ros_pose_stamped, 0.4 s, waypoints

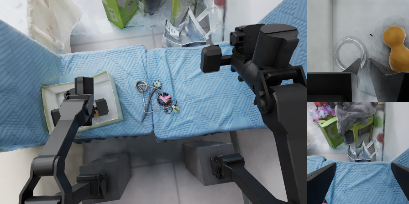R 358 -230 284, 77 -1 -64, -1 -100 0, 86. L 271 274 17, 11 41 -90, 17 -90 -39, 11. Camera 149 8 776, 16 -3 -99, -15 -99 1
right_pose: {position: {x: 0.3579, y: -0.2296, z: 0.2837}, orientation: {x: 0.906, y: -0.002, z: 0.423, w: 0.003}}
right_gripper: {position: 0.0859}
left_pose: {position: {x: 0.2711, y: 0.2741, z: 0.0168}, orientation: {x: -0.973, y: -0.072, z: -0.074, w: 0.207}}
left_gripper: {position: 0.0115}

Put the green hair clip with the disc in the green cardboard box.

right_pose: {position: {x: 0.3579, y: -0.2295, z: 0.2838}, orientation: {x: 0.906, y: -0.002, z: 0.424, w: 0.003}}
right_gripper: {position: 0.0860}
left_pose: {position: {x: 0.2703, y: 0.2625, z: 0.1021}, orientation: {x: -0.973, y: -0.074, z: -0.074, w: 0.204}}
left_gripper: {position: 0.0131}
